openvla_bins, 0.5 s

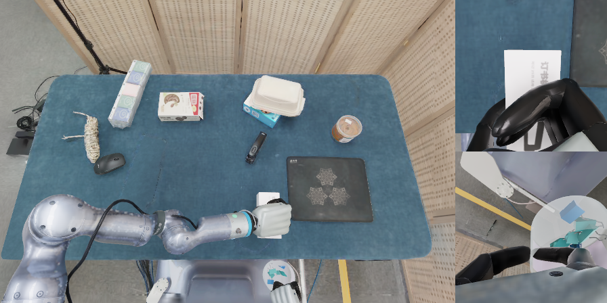R 198 457 807, 32 12 94, -55 -78 29, 1, tips 5 101 102, -10 110 137, -18 87 88, -34 86 78, -50 86 70. L 118 188 714, 0 15 99, 100 1 0, 53, tips -8 91 121, 4 135 142, 15 84 91, 30 86 78, 46 87 67. Camera 851, 0 -34 -94

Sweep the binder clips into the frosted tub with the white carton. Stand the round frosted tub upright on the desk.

130 115 76 128 128 128 0 128 128 128 128 128 128 128 128 128 128 128 128 128 128 128 91 135 137 128 128 128 19 128 128 128 128 128 128 128 128 128 128 128 128 128 128 128
